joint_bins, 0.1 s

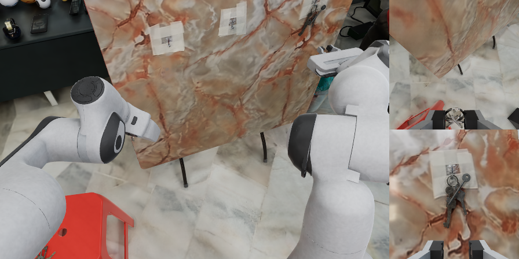R joints -1 22 -42 -110 130 121 -81, 621 -643 388, 100 1 -5, 1 -100 -8, 24. L joints 105 12 -125 -130 7 140 60, 524 65 354, 24 -18 -95, -62 -78 -1, 17. Camera 10 38 1061, 54 -18 -83, -32 -95 0

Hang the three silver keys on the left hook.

128 128 128 128 128 128 128 85 128 124 126 131 126 136 115 51
